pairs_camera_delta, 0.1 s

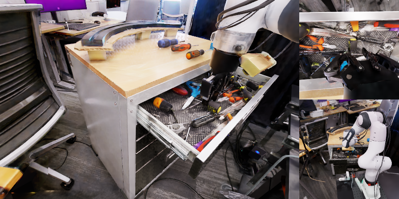R 200 1 487, -8 81 58, -77 32 -56, 46. Camera 201, 6 -81 -59

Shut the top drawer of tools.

position x=+58 y=-27 z=-40 rotation rx=+0.5 ry=+0.1 rz=-1.4 grip=-1
